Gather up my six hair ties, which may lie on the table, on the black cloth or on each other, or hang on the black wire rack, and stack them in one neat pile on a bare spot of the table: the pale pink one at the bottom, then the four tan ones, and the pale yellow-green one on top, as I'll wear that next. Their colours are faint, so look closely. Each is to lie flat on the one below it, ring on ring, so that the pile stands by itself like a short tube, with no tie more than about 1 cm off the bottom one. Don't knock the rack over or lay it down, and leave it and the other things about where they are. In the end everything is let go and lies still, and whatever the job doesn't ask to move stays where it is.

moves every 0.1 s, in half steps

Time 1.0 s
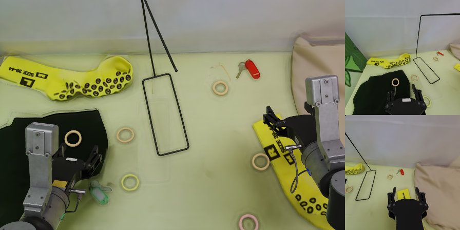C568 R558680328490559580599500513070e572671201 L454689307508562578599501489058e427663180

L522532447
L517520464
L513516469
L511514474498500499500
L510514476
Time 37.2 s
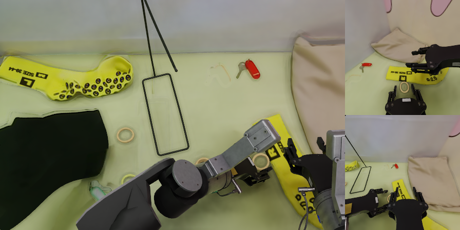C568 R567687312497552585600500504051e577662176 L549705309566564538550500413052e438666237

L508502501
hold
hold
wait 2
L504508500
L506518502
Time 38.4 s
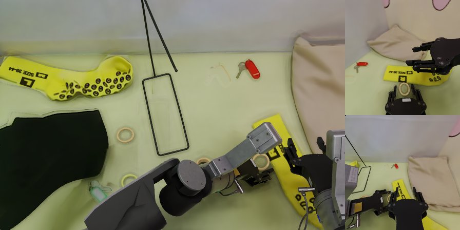C568 R567687312497552585600500504051e577662176 L551711310567564538549500413049e440665238

L500504500502500501478
L498504499500500500485
L498504499
L496504498
L496504498
L497504501
L497492501
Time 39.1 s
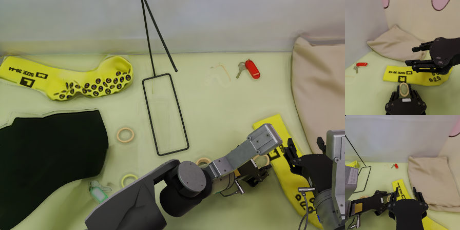C568 R567687312497552585600500504051e577662176 L551711309567564538549500413031e440666238

L497480501
L483462495500494500500
L468450493503490499500
L451458482501484498500e463508463
L439468479501480498500
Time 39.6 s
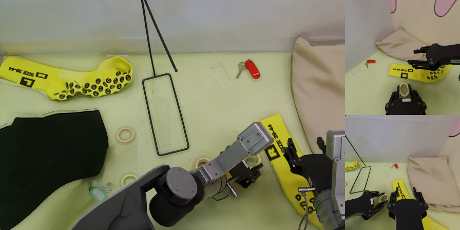C568 R567687312497552585600500504051e577662176 L543703307563565544557501418031e435667233

L441474475501482498500
L439480474499482497500
L435484475498480499500
L435488475500480500500
L439492474501480498500
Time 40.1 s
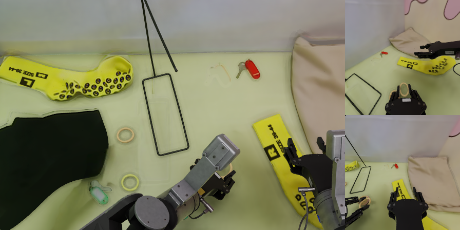C568 R567687312497552585600500504051e577662176 L527699301554564554570501428031e427669218

L443500476501482498500
L449502481498486499500
L462500486500490500500
L472500490500490500500
L475500492501492498500
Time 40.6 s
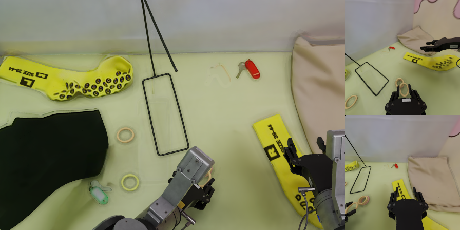C568 R567687312497552585600500504051e577662176 L517700297548564559577500436031e423668208

L477498493501494498500
L478500495500494500500
L484498496
L488498497501496498500
L488498497501494498500
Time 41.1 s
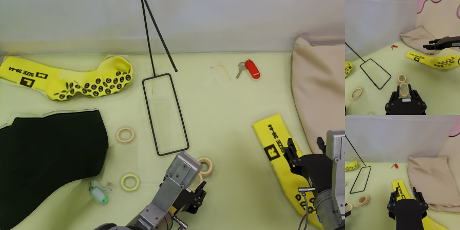C568 R567687312497552585600500504051e577662176 L513701296546564561579500439031e421667204

L486498496
L488498497502496501500e491496496
L493496501
hold
L501494503
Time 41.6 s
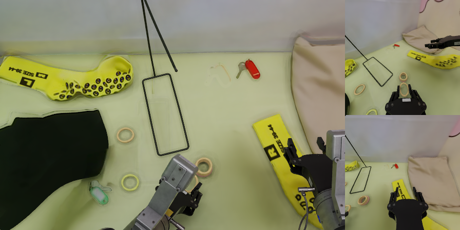C568 R567687312497552585600500504051e577662176 L510701295544564562581501442031e420667203

L501496503
L501496503
L502496501
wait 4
L506500511
L515502521
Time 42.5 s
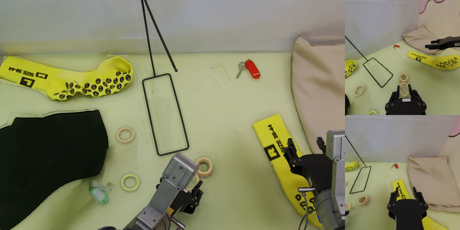C568 R567687312497552585600500504051e577662176 L511701296544564563581501442031e420667203

L524502532
L528502531
L526500531
L517500520
L513504516
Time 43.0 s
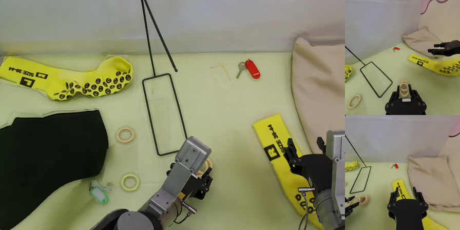C568 R567687312497552585600500504051e577662176 L516701303544564563581501442031e426669210

L512508512
L512508512
L512506512
L508504508
L505508504
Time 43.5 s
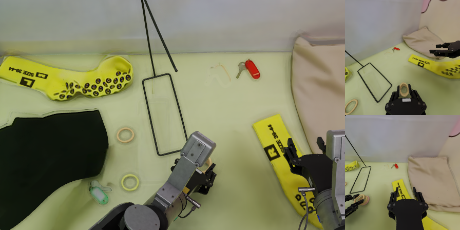C568 R567687312497552585600500504051e577662176 L518702306544564563581501442031e428670212

L504512502
L502514501
L503508499
hold
L502500501500500500522
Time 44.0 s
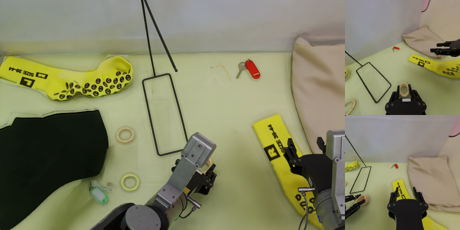C568 R567687312497552585600500504051e577662176 L518704306544564563581501442034e428670212

L502500501500500500522
L500500500500500500515
hold
hold
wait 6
L499488497
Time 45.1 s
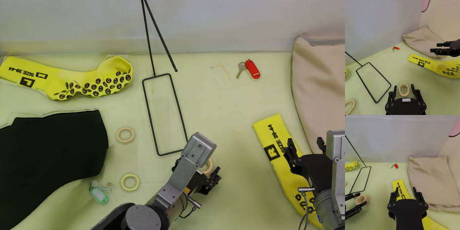C568 R567687312497552585600500504051e577662176 L518704306544564563581501442052e428670212

L497476497
L473468508500494500500
L447470517500488500500
L431480525500482500500
L427492528500482500500
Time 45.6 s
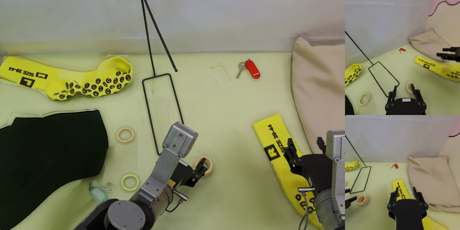C568 R567687312497552585600500504051e577662176 L508698309539564566586500449052e427669209

L427498528500482500500
L453500519500488500500
L455504518500488500500
L442508524500484500500
L427510528500480500500
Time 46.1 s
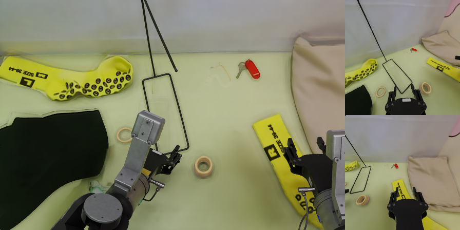C568 R567687312497552585600500504051e577662176 L496698315532564570591500459052e425669207

L454508516500488500500
L454514516499488502500e487496499
L446520521499486502500e487496499
L440520525499486502500
L458514517500490500500
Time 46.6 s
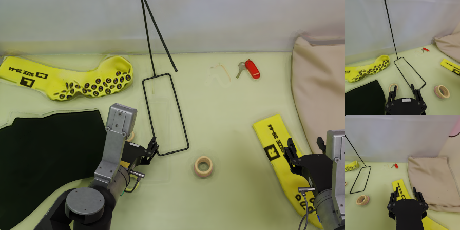C568 R567687312497552585600500504051e577662176 L482701320522564574596500471052e423668205

L467512512500492500500
L472512510500492500500
L475512509498492499500
L480510507497494501500
L482508506
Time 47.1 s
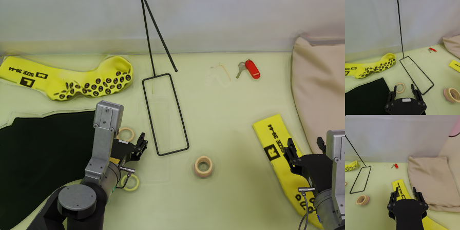C568 R567687312497552585600500504051e577662176 L476704322518564574597500476052e422668205

L486506507500496500500
L486504507
L484506506500496500500
L484506506500496500500
L490504502
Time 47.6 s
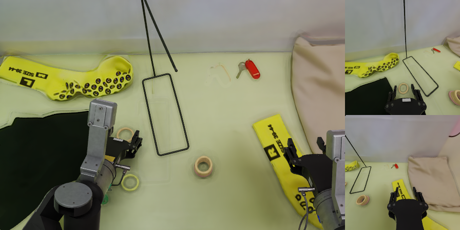C568 R567687312497552585600500504051e577662176 L473705324516564575598500479052e422668205

L496502500
hold
hold
L498510504
L500520506
L501526507
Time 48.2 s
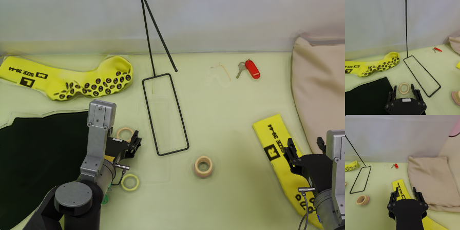C568 R567687312497552585600500504051e577662176 L472707324516564575598500479052e422668205

L501528507
L502522505
L502518501
L504508502500500500478
L502504501500500500478
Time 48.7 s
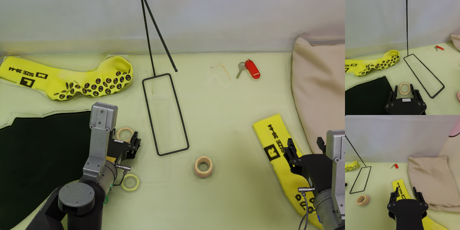C568 R567687312497552585600500504051e577662176 L472711325516564575598500480040e422668206

L502502501500500500485
hold
hold
hold
hold
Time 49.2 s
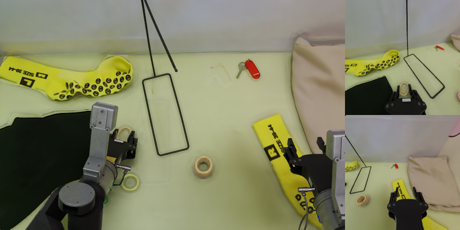C568 R567687312497552585600500504051e577662176 L472711325516564575598500480031e422668206

L503488499
L501476498
L519458486500504500500
L535450473500510500500
L552458463501516498500
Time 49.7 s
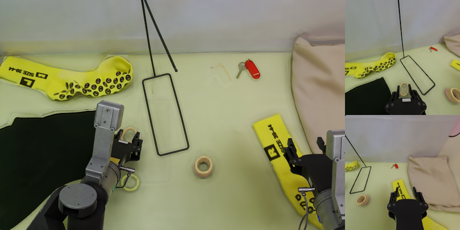C568 R567687312497552585600500504051e577662176 L476705323518565574597500476031e422668205

L555470458503518499500
L556476454500518500500
L535484469500512500500
L536486472500512500500
L547490461500516500500
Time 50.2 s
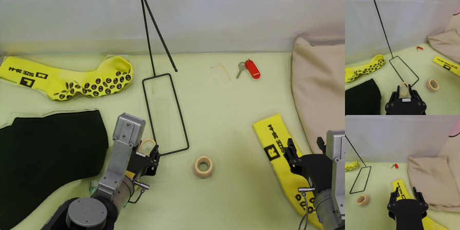C568 R567687312497552585600500504051e577662176 L489699313528564571593500463031e421667203

L560486451501520498500
L535492469500512500500
L537498470500512500500
L545500465500514500500
L549498460500516500500
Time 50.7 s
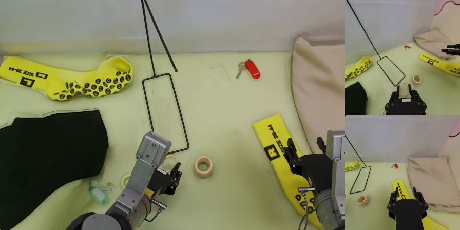C568 R567687312497552585600500504051e577662176 L500698304537564567587500451031e420667203

L533498473500510500500
L526498479500508500500
L525498482502508501500
L525498482501508498500
L519498486501506498500
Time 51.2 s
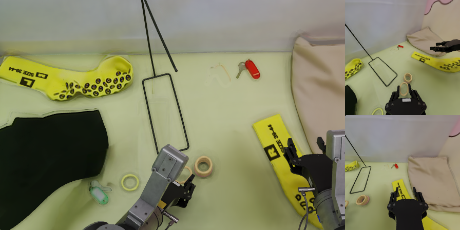C568 R567687312497552585600500504051e577662176 L506699299542564564584500445031e420667203

L513498490
L513498490500504500500
L512498492
L512498492500504500500
L513498490502504501500
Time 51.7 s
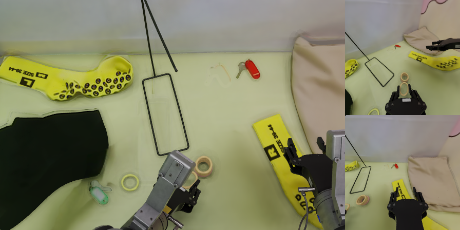C568 R567687312497552585600500504051e577662176 L510699296544565563582500443031e420667203

L509496495
L503496497
hold
hold
hold
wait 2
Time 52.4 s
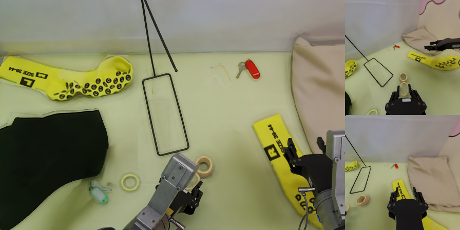C568 R567687312497552585600500504051e577662176 L510699295544564563581501442031e420667203

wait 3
L506502511
L513502521
L524500532
L530500532
L526500531
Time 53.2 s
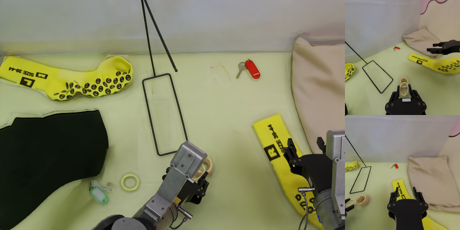C568 R567687312497552585600500504051e577662176 L514699301544564563582501442031e425669208

L519498521
L515502517
L516506513
L514506513
L512504512
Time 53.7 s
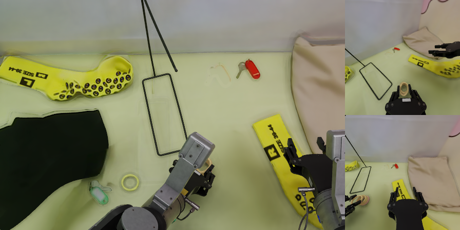C568 R567687312497552585600500504051e577662176 L517701305544564563582501442031e428669211

L508502508e498498514
L505506504e494498510
L501512503
L501512503
L502506501
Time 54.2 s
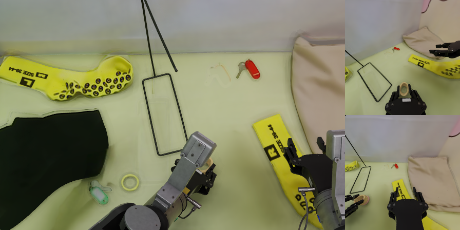C568 R567687312497552585600500504051e577662176 L518702306544564563582501442031e428669213

hold
L502500501501502498522
L502500501501502498522
L500502500500500500515
hold
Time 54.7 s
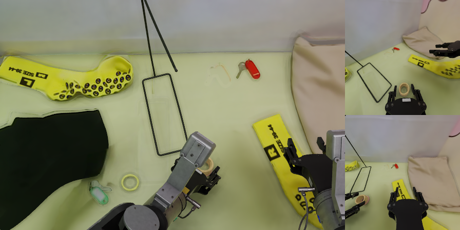C568 R567687312497552585600500504051e577662176 L518702306545564563581500442052e427669213

hold
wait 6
L498488499
L497476497
L474468494500492500500
L453468489500484500500
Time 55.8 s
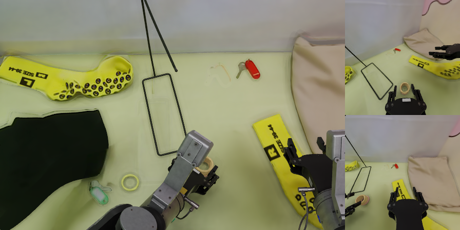C568 R567687312497552585600500504051e577662176 L515698305542564564583501445052e427669210

L437482484500476500500
L427496482498474499500
L434502481498476499500
L433508483500476500500
L430512481500474500500
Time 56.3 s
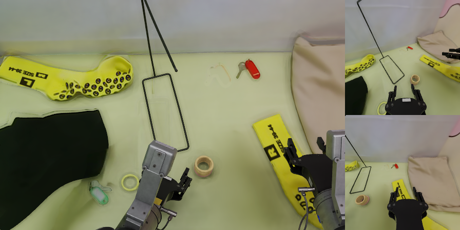C568 R567687312497552585600500504051e577662176 L499697301528563572593500464052e426668197

L435516484497476501500
L439518485497478501500
L443520487500478500500
L449522487500480500500
L463518489499486502500
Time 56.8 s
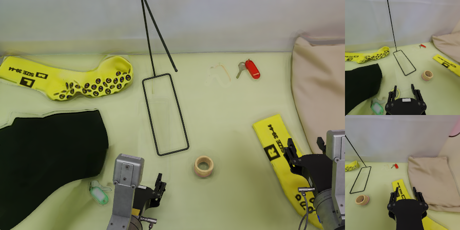C568 R567687312497552585600500504051e577662176 L486701298515564576598499481052e425665187

L468514493499490502500
L472512495500490500500
L474512495499490502500
L478510495499492502500
L482506497500494500500
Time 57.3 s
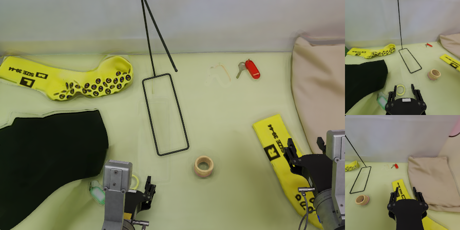C568 R567687312497552585600500504051e577662176 L480703297508564576599500489052e425664184

L484506497
L484506497499494502500
L484506497499494502500
L488506497
L491504501
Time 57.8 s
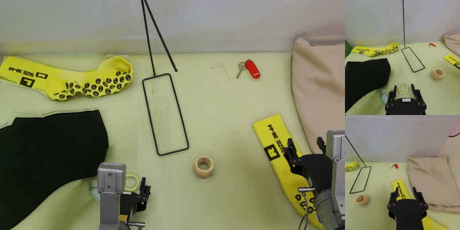C568 R567687312497552585600500504051e577662176 L477705296506564577600500493052e425664182

L494502500
L496500500
hold
hold
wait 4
L498508504500498500500
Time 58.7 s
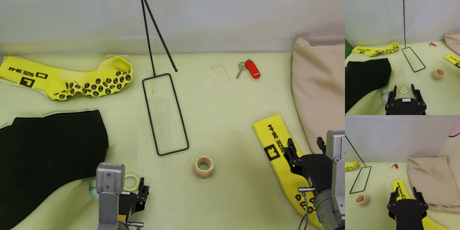C568 R567687312497552585600500504051e577662176 L477705296505564577600501493052e424663182

L499518508
L499526508
L499526508
L498522506
L498518504
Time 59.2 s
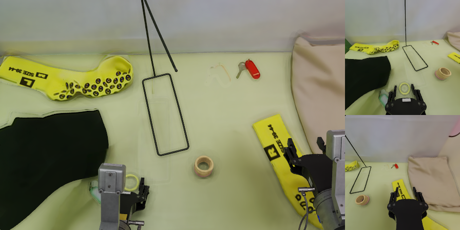C568 R567687312497552585600500504051e577662176 L476711297505564576600500494052e425664183

L499510502500500500478
L501504503500500500478
L500502500500500500485
hold
hold
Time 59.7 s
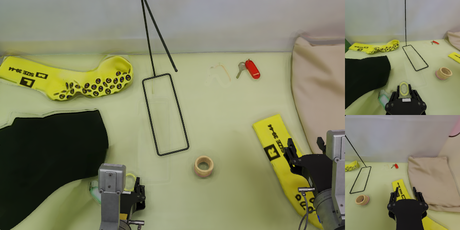C568 R567687312497552585600500504051e577662176 L476711298505564577600500494031e425664184

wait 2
L500488500
L500476500
L513460501500506500500
L529454499500514500500
L549454501503524499500
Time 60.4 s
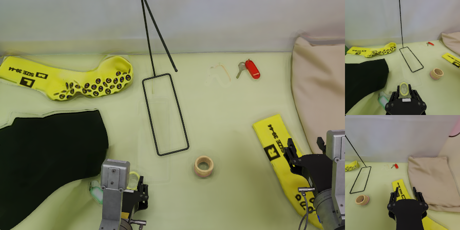C568 R567687312497552585600500504051e577662176 L480704297510565575599500486031e424664185

L565458501503530499500
L548472500502522501500
L549476501503524499500
L564478498500530500500
L546480500502522501500
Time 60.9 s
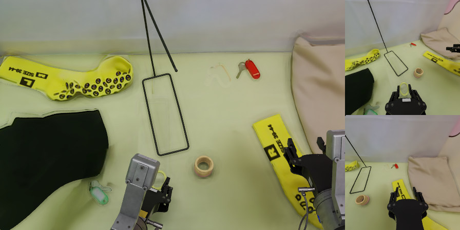C568 R567687312497552585600500504051e577662176 L494699296528565571593500464031e421665192

L543484501503520499500
L546492500500522500500
L543494501500520500500
L530494502502512501500
L523498501502510501500
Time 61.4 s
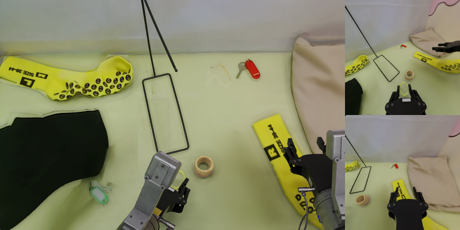C568 R567687312497552585600500504051e577662176 L504697296538564566587500450031e420666199

L524498499500510500500
L520498500500510500500
L517498501500508500500
L515500500502506501500
L513500501
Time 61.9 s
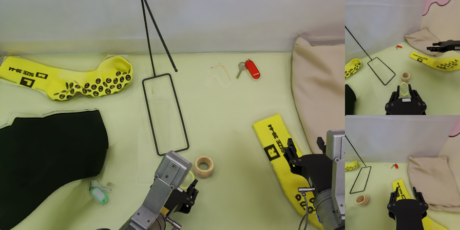C568 R567687312497552585600500504051e577662176 L508697296542564564583500445031e419666202

L513498499500506500500
L515496500500508500500
L511496500
hold
hold
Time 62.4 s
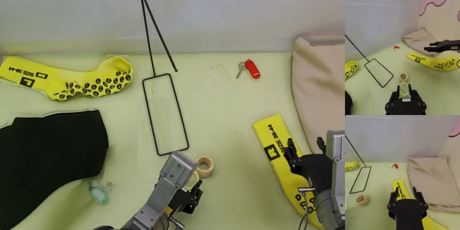C568 R567687312497552585600500504051e577662176 L510697295545564562581500442031e420667204

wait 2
L509502510
L515502521
L524500532
L527498533
L526498531
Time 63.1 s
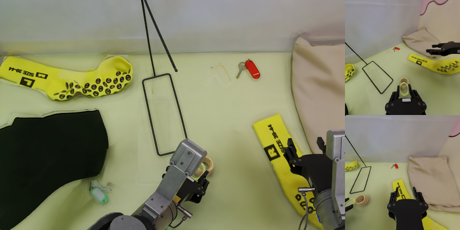C568 R567687312497552585600500504051e577662176 L514698301544564562581500442031e424668209

L519498521
L515502515
L512504512
L512504512
L510504513
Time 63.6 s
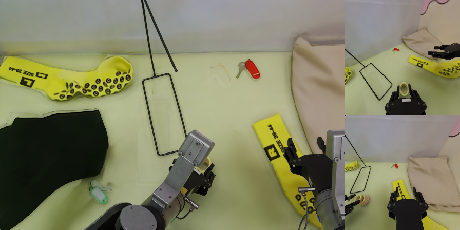C568 R567687312497552585600500504051e577662176 L517699305544565562581500442031e427669212

L508502508e498498514
L505504504e495498513
L501510503
L499512502
L499506502
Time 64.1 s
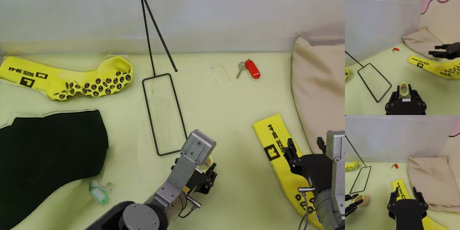C568 R567687312497552585600500504051e577662176 L518701306545564562581500442031e427669214

hold
L500498500500500500522
L500500500500500500522
L500500500500500500515
L502500501
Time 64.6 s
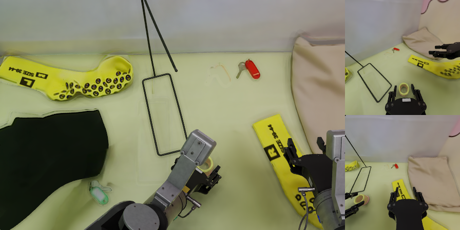C568 R567687312497552585600500504051e577662176 L518701306545564562581500442052e427669214

L500500500
L500500500
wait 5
L500488500
L499476497
L491456490503500497511
L484442480507500494511
